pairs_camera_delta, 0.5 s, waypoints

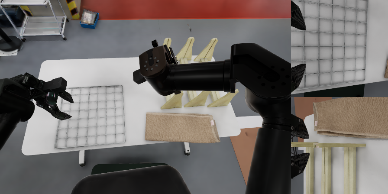R 152 -44 730, 44 35 83, -12 -89 44, 32. L -357 63 762, 32 43 84, 10 87 -49, 71. Camera 866, 7 -44 -89

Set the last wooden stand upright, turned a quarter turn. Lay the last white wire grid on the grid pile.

R: position x=+0 y=+0 z=+0 grip=+1 | L: position x=-6 y=-8 z=-29 rotation rx=+0.5 ry=-0.2 rz=+0.4 grip=+1
